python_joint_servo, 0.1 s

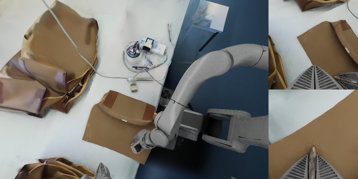R joints 2 3 -105 -75 126 -41 -38, 473 244 29, 27 32 -91, 77 -64 0, 16. L joints -29 64 105 -81 -60 71 -48, 599 356 244, 27 -26 -93, -51 -85 9, 0. Camera 523 123 942, 7 -20 -98, -95 -31 0
right.servo_j([0.033, 0.058, -1.836, -1.318, 2.198, -0.709, -0.666])
right.gripper.move(0.016)
left.servo_j([-0.507, 1.117, 1.839, -1.412, -1.040, 1.242, -0.842])
left.gripper.move(0.000)

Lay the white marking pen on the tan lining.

right.servo_j([0.028, 0.057, -1.838, -1.319, 2.190, -0.704, -0.667])
right.gripper.move(0.012)
